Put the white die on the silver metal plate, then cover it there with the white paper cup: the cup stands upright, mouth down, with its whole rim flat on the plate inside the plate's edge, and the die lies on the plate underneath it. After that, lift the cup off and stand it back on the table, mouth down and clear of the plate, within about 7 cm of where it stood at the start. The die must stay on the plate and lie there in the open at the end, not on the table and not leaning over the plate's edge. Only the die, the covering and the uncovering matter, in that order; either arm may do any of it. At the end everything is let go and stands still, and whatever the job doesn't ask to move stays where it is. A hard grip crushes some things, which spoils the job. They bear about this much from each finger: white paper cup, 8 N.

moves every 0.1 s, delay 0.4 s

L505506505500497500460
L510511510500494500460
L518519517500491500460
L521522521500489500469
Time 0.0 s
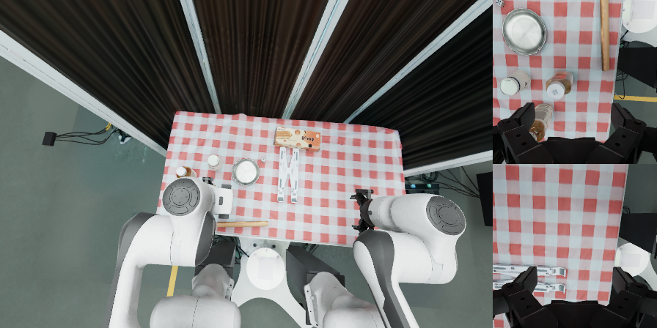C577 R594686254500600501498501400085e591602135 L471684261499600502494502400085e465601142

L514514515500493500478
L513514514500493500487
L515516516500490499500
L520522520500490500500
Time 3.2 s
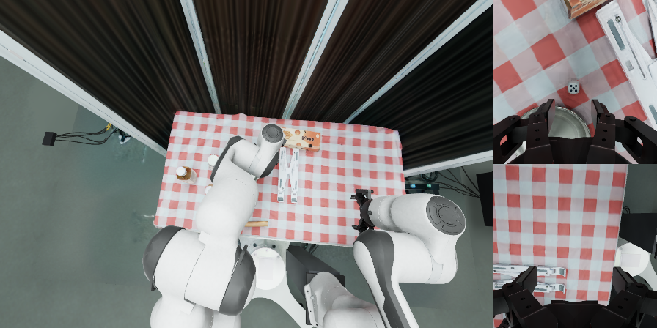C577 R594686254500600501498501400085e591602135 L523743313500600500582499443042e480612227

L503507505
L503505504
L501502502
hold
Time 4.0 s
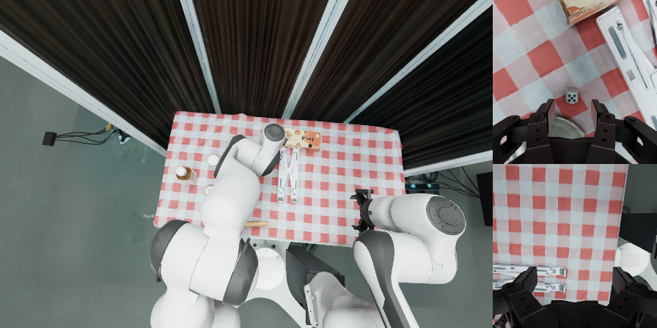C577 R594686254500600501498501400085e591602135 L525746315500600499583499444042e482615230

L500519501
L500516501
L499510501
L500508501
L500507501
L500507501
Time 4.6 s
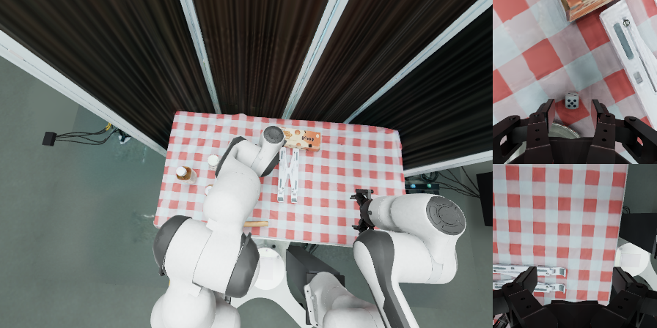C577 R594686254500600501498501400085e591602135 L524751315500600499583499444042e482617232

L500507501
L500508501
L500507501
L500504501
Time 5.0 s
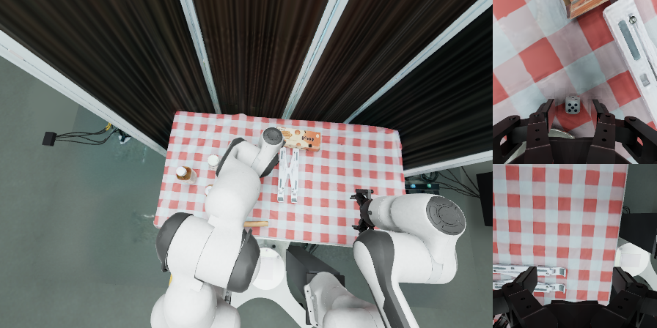C577 R594686254500600501498501400085e591602135 L524754315500600500583500444042e483619234

hold
hold
hold
hold
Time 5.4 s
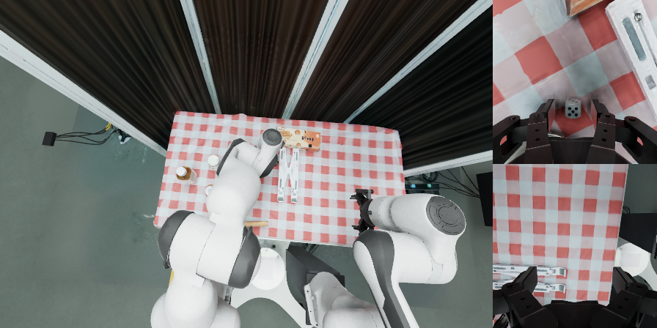C577 R594686254500600501498501400085e591602135 L524757315500600500583500444042e483620235

L501499500500500500460
L502498501500500500460
L501498500500500500461
L500499500500500500470
L499499499500500500479
L500500499500500500484
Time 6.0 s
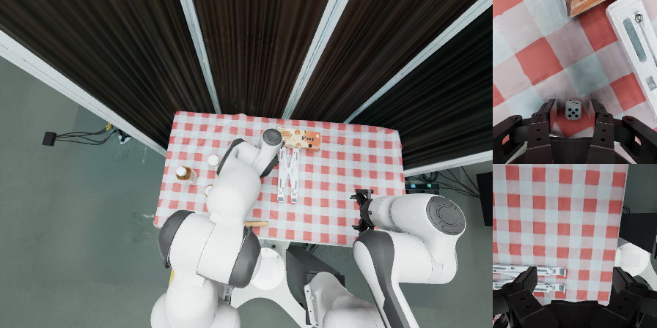C577 R594686254500600501498501400085e591602135 L524757315500600500583500444034e483620235

L500500499500500500484
L499489499500500500484
L499479499
L492467494
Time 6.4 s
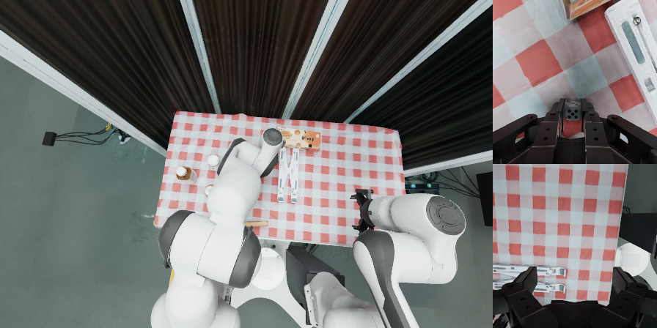C577 R594686254500600501498501400085e591602135 L525757316500600500583500444017e483619234

L486464488
L476480481
L472496479
L474506479
L485502489
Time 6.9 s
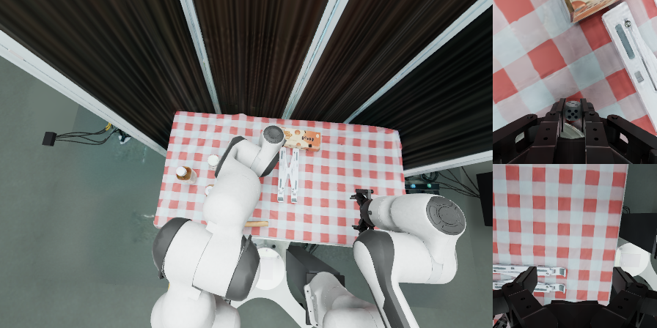C577 R594686254500600501498501400085e591602135 L523747315500600500583501444017e482615230

L488500491
L489503492
L486507490
L489503493
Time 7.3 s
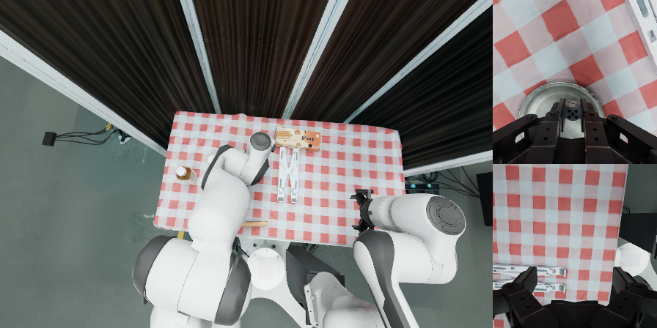C577 R594686254500600501498501400085e591602135 L512745307500600500583500444017e478609223

L493501494
L496500496
L496502498
L496503498
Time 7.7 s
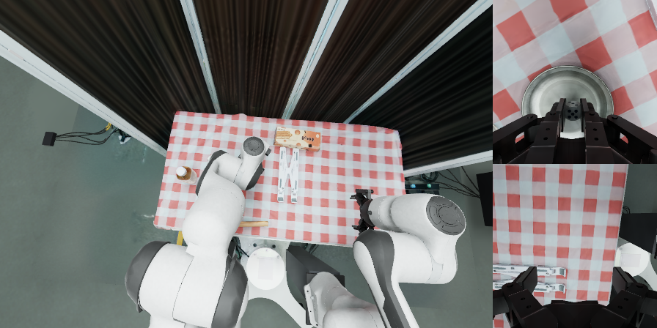C577 R594686254500600501498501400085e591602135 L507747303500600500583500444017e476608221

L496504496
L495504496
L495503497
L497501499
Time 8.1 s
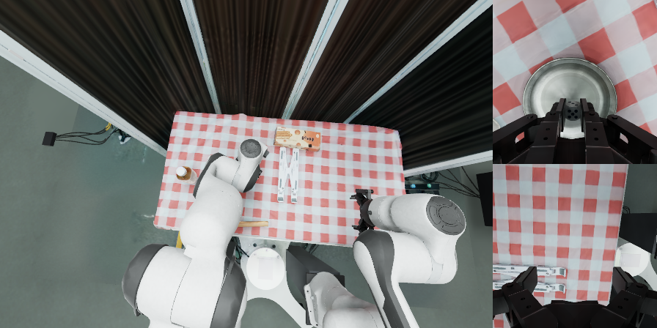C577 R594686254500600501498501400085e591602135 L505747302500600500583500444017e476607221

hold
hold
hold
hold
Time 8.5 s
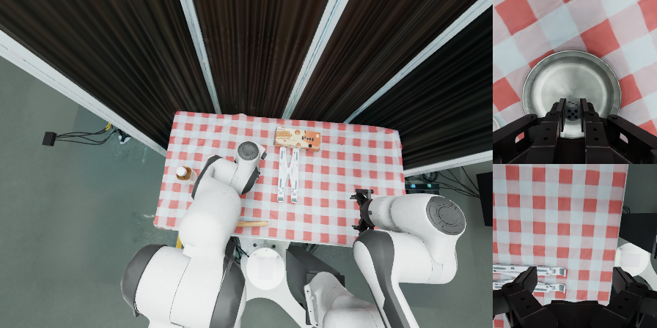C577 R594686254500600501498501400085e591602135 L503749300500600500583500444017e475607221

hold
hold
hold
L500506500
L500510500
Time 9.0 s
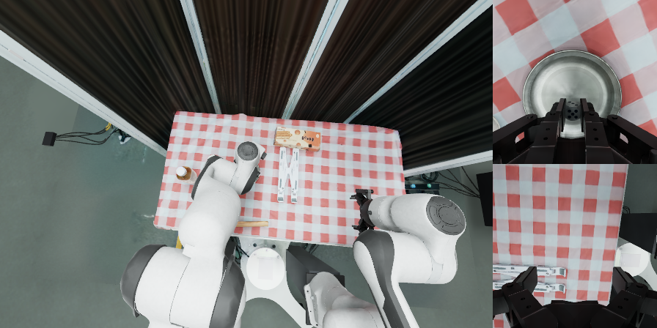C577 R594686254500600501498501400085e591602135 L503749300500600500583500444017e475607221

L500513501
L499510502
L499507503
L500507503
L500509502
L500509502
L499506502
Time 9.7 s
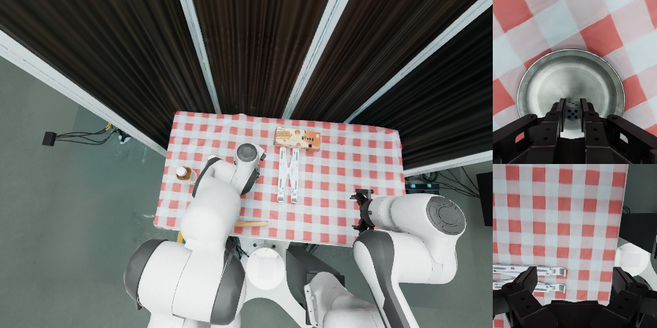C577 R594686254500600501498501400085e591602135 L503753300501600500583499444017e475609223

L499502502
hold
hold
hold
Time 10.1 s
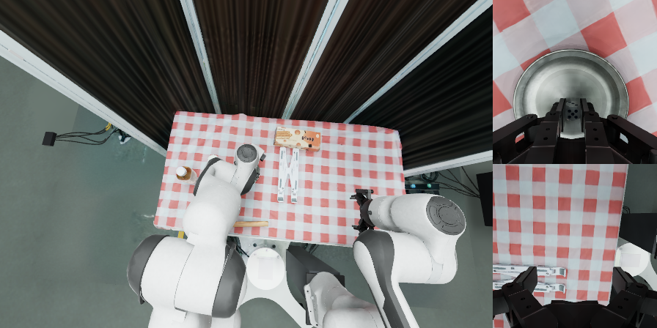C577 R594686254500600501498501400085e591602135 L503755300501600500583499444017e476610225

L500501501500500501540
L500500501500500501540
L500491501500500500540
L499482501500500500540
L496468500499500500536
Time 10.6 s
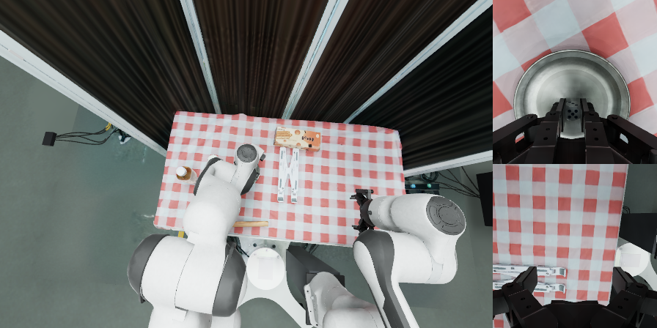C577 R594686254500600501498501400085e591602135 L503756300500600500583500444017e476610225

L494461498499500500527
L482459502499499500519
L472460504500498500511
L466473506500497499500
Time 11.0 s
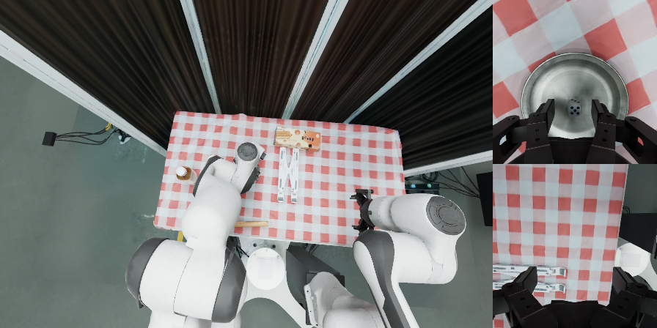C577 R594686254500600501498501400085e591602135 L503751301500600500583500444047e475608222

L468484506500496499500
L469493506499496499500
L468494508499496500500
L468493508499496500500
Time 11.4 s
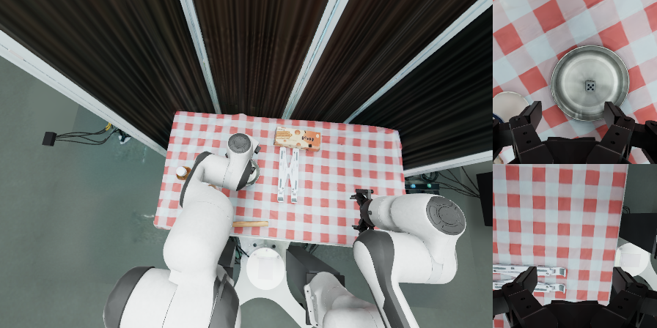C577 R594686254500600501498501400085e591602135 L492733304500600501585501447070e472602212

L473496506500497500500
L485498503
L488499503
L488500503500499499500
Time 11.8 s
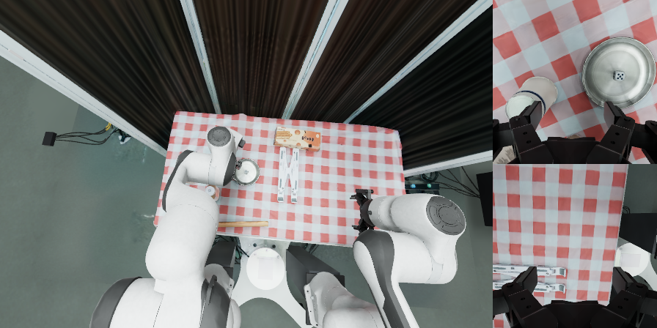C577 R594686254500600501498501400085e591602135 L480731306500600500588500452070e469601210

L485500504
L488501503499499500500
L493500503
L496500501
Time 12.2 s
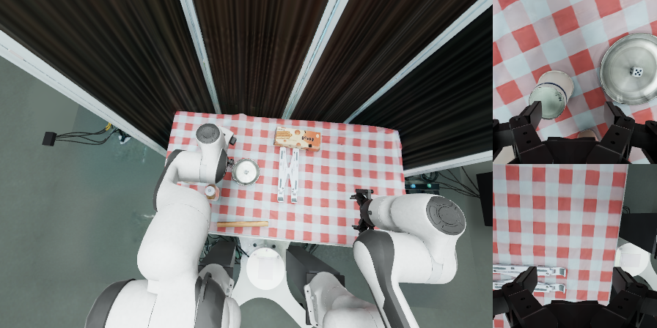C577 R594686254500600501498501400085e591602135 L472730308500600500589500454070e468601210

L495501501
L494503501
L493504502
L493504502
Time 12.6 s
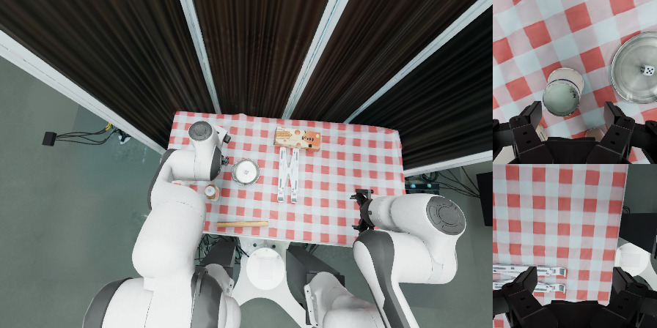C577 R594686254500600501498501400085e591602135 L468730309500600500589500455070e467601211

L496502501
hold
hold
hold
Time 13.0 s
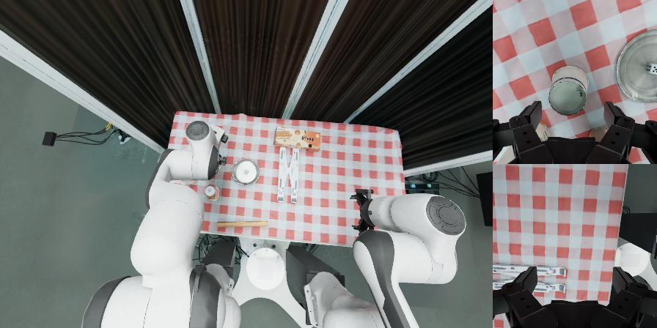C577 R594686254500600501498501400085e591602135 L465731309500600499589500455070e466602212

hold
L499507502501501500500
L499513504501503500500
L499518503500503500500
L499515502500503500500
L499509502
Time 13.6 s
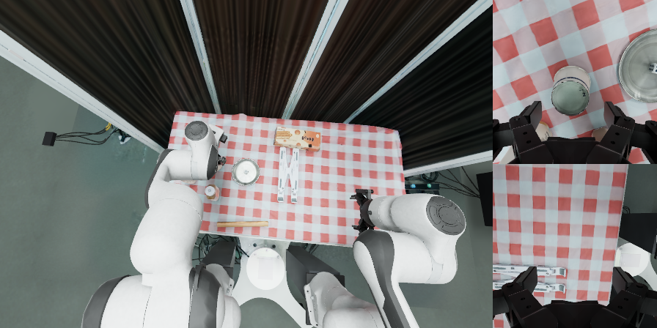C577 R594686254500600501498501400085e591602135 L465731310500600500589500455070e466602213

L499507501500502500500
L500507500
L500507501500501500500
L500507501500502500500
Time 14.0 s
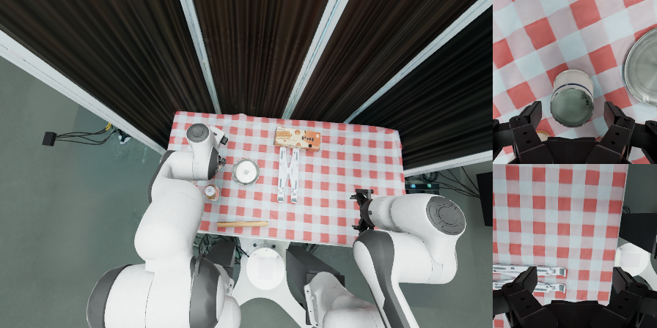C577 R594686254500600501498501400085e591602135 L464737311500600500587500451070e465604217

L500507501
L500506501
L500503501
hold
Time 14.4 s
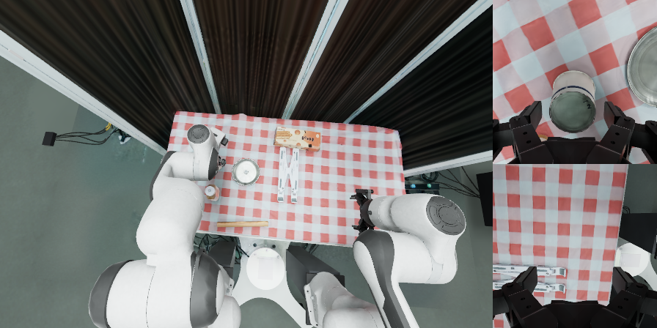C577 R594686254500600501498501400085e591602135 L464740311500600500586500449070e465605219

hold
hold
L500501499500501500485
L500501499500501500485
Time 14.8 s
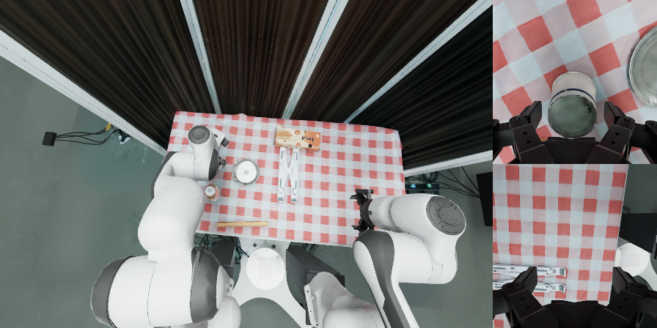C577 R594686254500600501498501400085e591602135 L464742311500600500586500448070e465606220

L500501499500500499488
hold
hold
hold
hold
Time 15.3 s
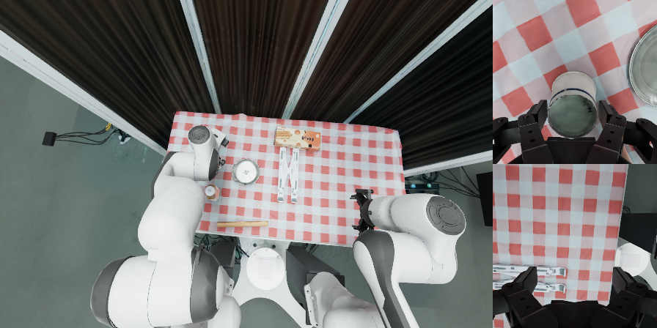C577 R594686254500600501498501400085e591602135 L464742311500600500585500448057e465606220

hold
hold
L500503500
L500506500
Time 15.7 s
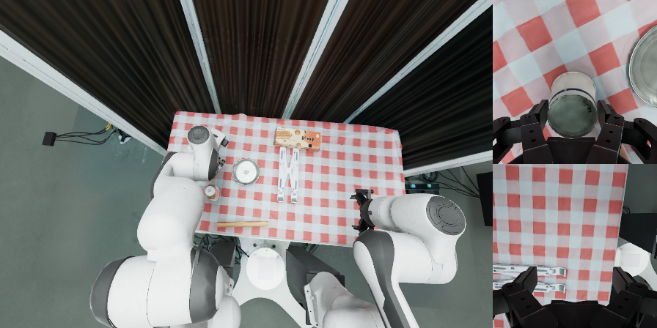C577 R594686254500600501498501400085e591602135 L464742311500600500585500448055e465606220

L500507500
L499503501
L499502500
L499502500
L499502500
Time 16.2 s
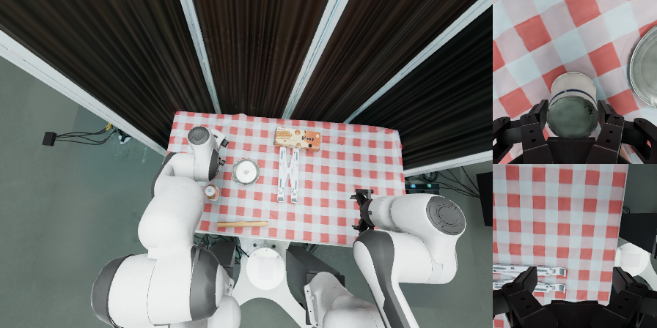C577 R594686254500600501498501400085e591602135 L464743311501600500585499448055e465606220

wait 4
L501492500
L502482500
L515473495
L527470491
L536481488
L535490488
L533494489
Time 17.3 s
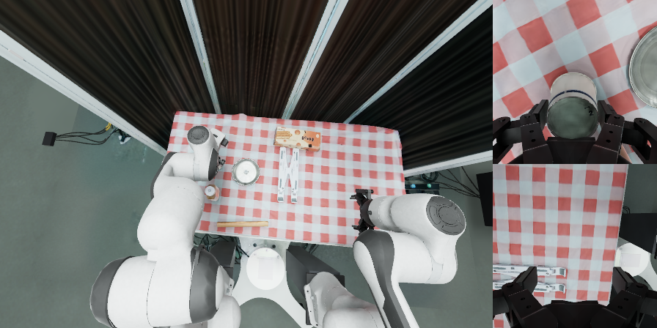C577 R594686254500600501498501400085e591602135 L465740311500600500585500448055e465606219

L520494493
L520495493
L524498491
L533498489
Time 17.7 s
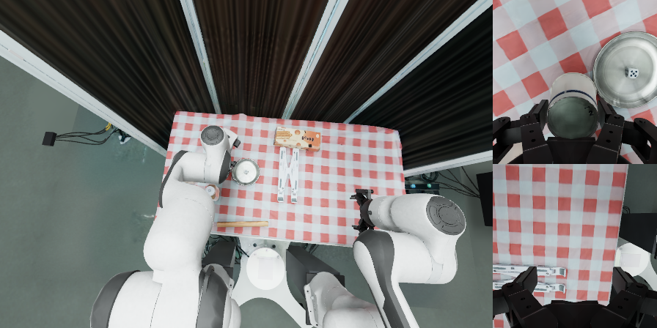C577 R594686254500600501498501400085e591602135 L479734307501600500585499448055e469602213

L523496493
L512497495
L511498496
L517498494
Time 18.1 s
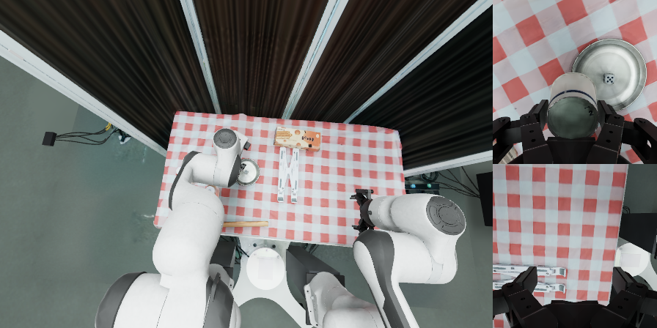C577 R594686254500600501498501400085e591602135 L489733304501600499585499448055e471602211

L514498495
L508498497
L504497498
L506498498
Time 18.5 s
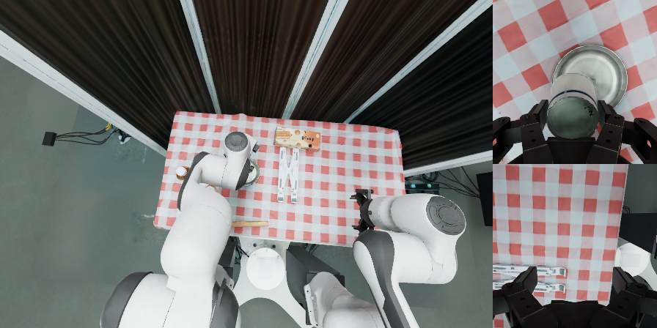C577 R594686254500600501498501400085e591602135 L496733302501600500585499448055e473601211

L506499497
L507500497
L508500497
L507500499
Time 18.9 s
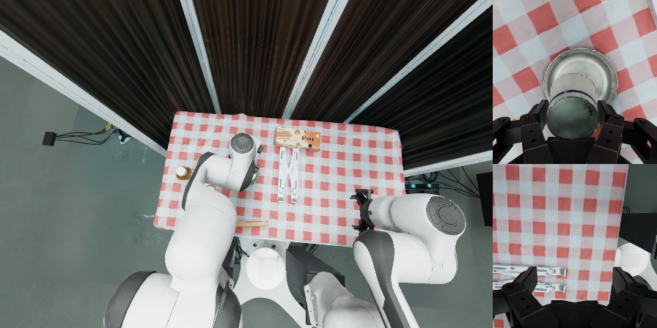C577 R594686254500600501498501400085e591602135 L500733302501600500585499448055e474601211

L504499499
hold
L500498500
L500498500
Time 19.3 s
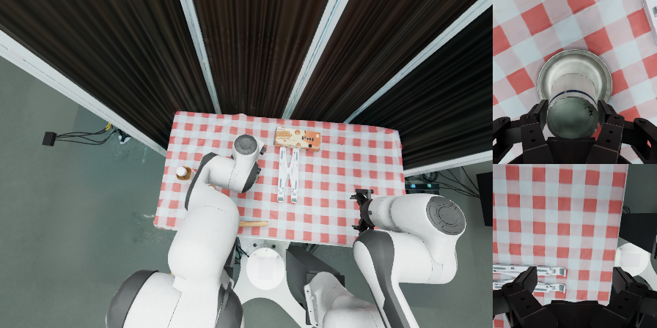C577 R594686254500600501498501400085e591602135 L502734301501600500585499448055e474601211

L500498500
L500498500
hold
hold
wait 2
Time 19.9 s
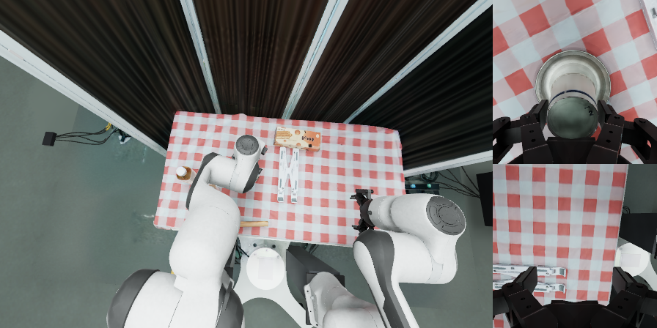C577 R594686254500600501498501400085e591602135 L503734301501600500585499448055e475601211

hold
L500506500
L500512500
L500511501
L500510501
L499508501
L499510501
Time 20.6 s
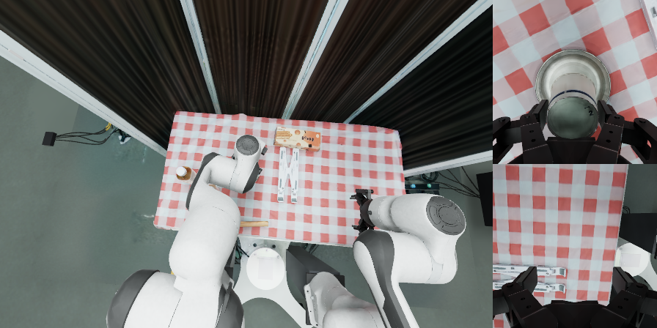C577 R594686254500600501498501400085e591602135 L503735300500600499585500448055e475602211

L500511502
L500506502
L500505501
L500507501
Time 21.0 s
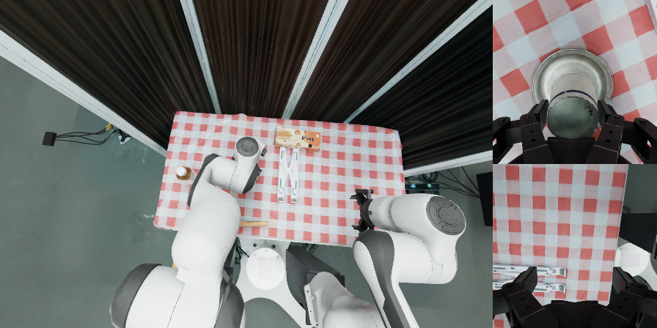C577 R594686254500600501498501400085e591602135 L503739300500600499585499448055e475603213

L500509501
L500507501
L500502501
hold
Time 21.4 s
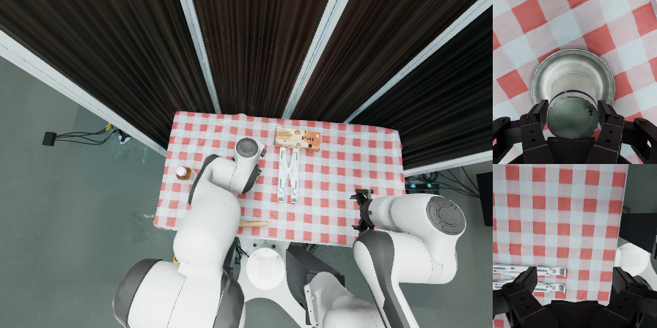C577 R594686254500600501498501400085e591602135 L503741300500600499585499448055e475604215

hold
L500500501500500501515
L500501501500500501515
L501501501500500500512
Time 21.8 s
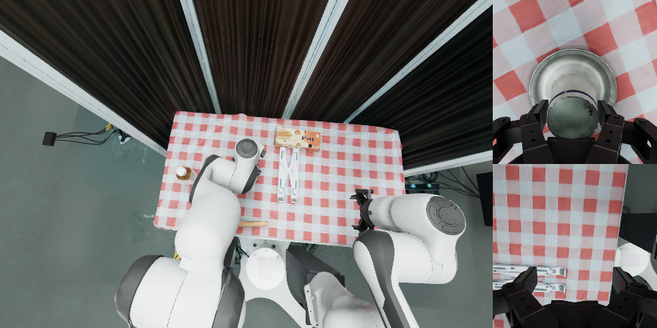C577 R594686254500600501498501400085e591602135 L503743300500600499585499448055e475604216

hold
hold
hold
hold
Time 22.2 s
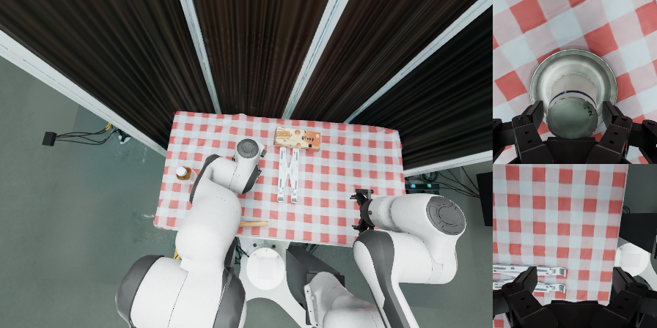C577 R594686254500600501498501400085e591602135 L503743300500600500585500448071e475604216

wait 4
L500497500
L500494500
L500494499
L499496498
L500499498
hold
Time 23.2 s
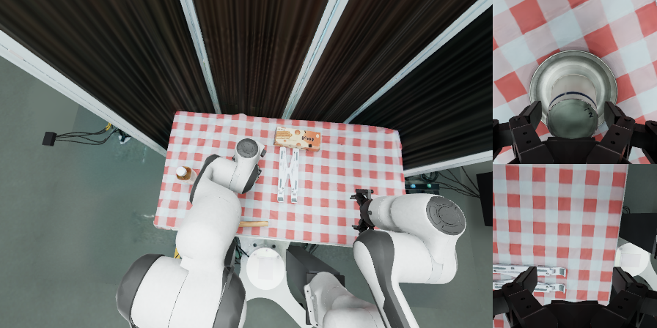C577 R594686254500600501498501400085e591602135 L503743301500600500585500448071e475604216

hold
hold
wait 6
L499500499500500500485
L498500498500500500485
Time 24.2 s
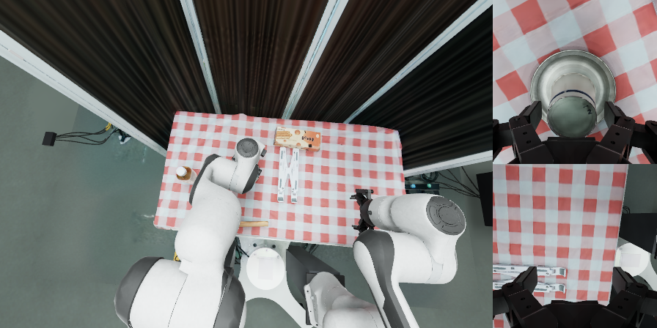C577 R594686254500600501498501400085e591602135 L503741300500600500585500448071e475604215

L498500498500500500488
hold
hold
hold
L501502501
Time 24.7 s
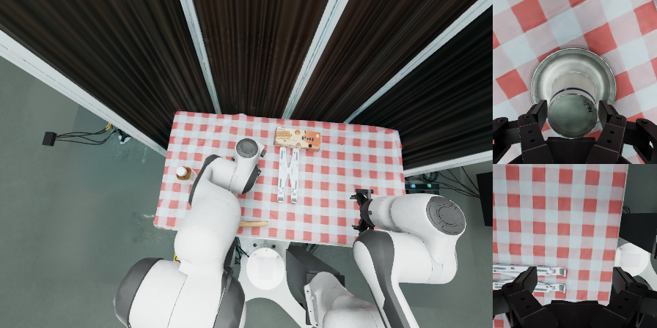C577 R594686254500600501498501400085e591602135 L502741300500600499585500448057e475604215

L501504501
L500506501
L500507501
L500505501
L500504501
L500503501
